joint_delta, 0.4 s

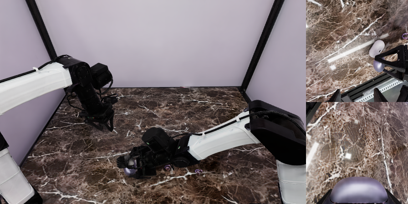R joints 74 116 66 10 -10 -36, 158 101 55, 10 77 -63, 92 16 35, 65. L joints -34 97 91 -80 13 -15, 240 190 180, -8 -24 -97, -32 -91 25, 44. Camera -179 13 651, 77 0 -64, 0 -100 -1

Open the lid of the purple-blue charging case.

R484523442817535693494 L500500500500500500501
